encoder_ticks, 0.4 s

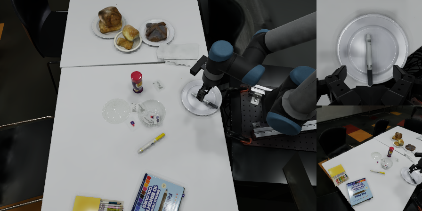R joints -209 -92 148 -146 -90 6, 330 -32 85, 1 -1 -100, -57 -82 0, 85. Camera 505 546 1060, 3 -46 -89, -100 -7 0
-332,996,3735,385,1023,2111,85

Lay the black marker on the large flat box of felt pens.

-334,1000,3743,378,1023,2109,85
